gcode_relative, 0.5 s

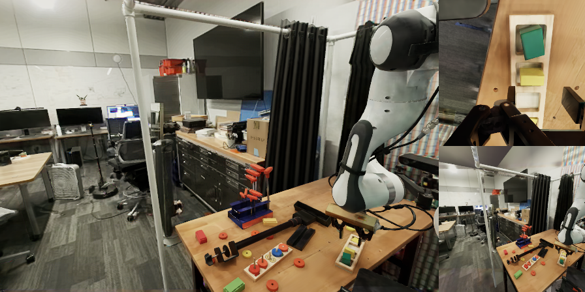R 268 -342 75, -1 -13 -99, 100 -3 -1, 52. Camera 125 468 606, 69 -69 -24, -71 -70 -2

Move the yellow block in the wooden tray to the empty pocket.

G91 G1 X0.2 Y-4.4 Z-29.4 A-0.1 B0.1 C0.7 S51.9
